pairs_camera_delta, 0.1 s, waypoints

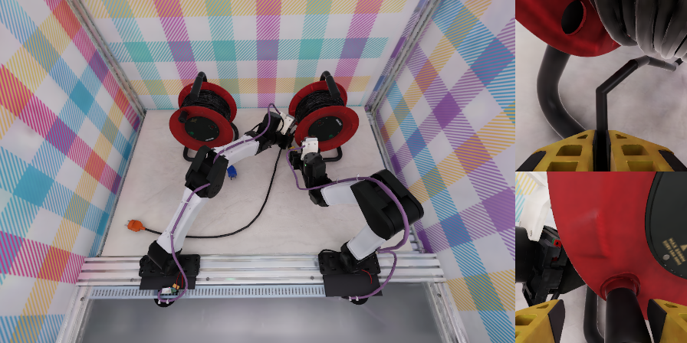R 172 -89 901, -8 -69 72, 100 -8 3, 58. L 140 -154 1012, 65 -16 74, 69 53 -49, 8. Camera 858, -1 -50 -86

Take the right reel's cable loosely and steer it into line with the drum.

R: position x=+4 y=-2 z=+4 rotation rx=+0.5 ry=+1.1 rz=-0.1 grip=-40 | L: position x=-1 y=+18 z=+25 rotation rx=-2.0 ry=-2.0 rz=+0.8 grip=+40
